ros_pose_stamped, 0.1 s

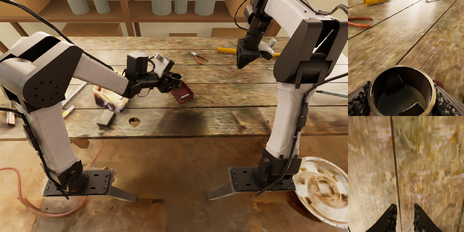R 439 -304 131, 1 1 -100, -100 6 -1, 18. L 396 -21 97, 45 -82 -35, -86 -51 9, 54. Camera -89 0 555, 54 -2 -84, -2 -100 1
right_pose: {position: {x: 0.4386, y: -0.3044, z: 0.1313}, orientation: {x: -0.684, y: 0.730, z: -0.001, w: 0.005}}
right_gripper: {position: 0.0184}
left_pose: {position: {x: 0.3962, y: -0.0211, z: 0.0966}, orientation: {x: 0.727, y: -0.385, z: 0.474, w: 0.314}}
left_gripper: {position: 0.0545}

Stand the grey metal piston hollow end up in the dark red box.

right_pose: {position: {x: 0.4390, y: -0.3167, z: 0.1376}, orientation: {x: -0.676, y: 0.737, z: -0.002, w: 0.000}}
right_gripper: {position: 0.0183}
left_pose: {position: {x: 0.4016, y: -0.0352, z: 0.1011}, orientation: {x: 0.681, y: -0.402, z: 0.523, w: 0.318}}
left_gripper: {position: 0.0135}
